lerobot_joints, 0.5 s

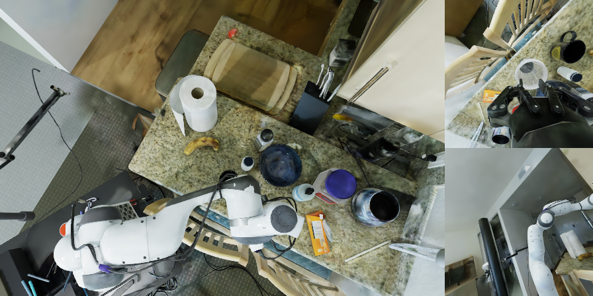R joints -14 18 -10 -83 5 102 -13, 614 -245 196, 3 1 -100, 22 98 2, 47. Camera 477 -153 1274, 12 18 -98, 84 -54 1
{"j1.pos": -13.8, "j2.pos": 17.8, "j3.pos": -10.3, "j4.pos": -83.1, "j5.pos": 4.9, "j6.pos": 102.1, "j7.pos": -13.2, "grip.pos": 54}

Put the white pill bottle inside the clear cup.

{"j1.pos": -4.8, "j2.pos": 21.7, "j3.pos": -5.3, "j4.pos": -78.7, "j5.pos": 2.3, "j6.pos": 100.6, "j7.pos": -7.1, "grip.pos": 68}
